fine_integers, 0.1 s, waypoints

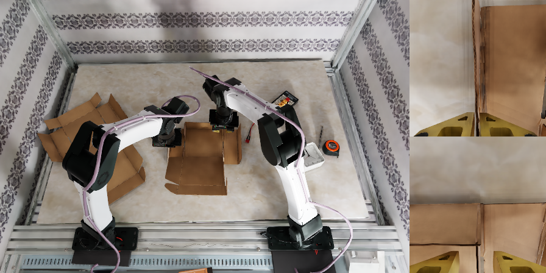R 382 -74 43, 5 1 -100, -5 -100 -2, 21. L 331 124 44, 25 6 -97, -2 -100 -7, 1. Camera -179 -23 966, 50 1 -87, 0 -100 -2
38223,-7411,4267,-31245,840,-716,2141,33079,12432,4373,-30496,415,-3857,90

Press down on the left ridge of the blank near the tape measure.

38355,-7447,4544,-31447,826,-877,2254,33079,12432,4374,-30496,416,-3857,0
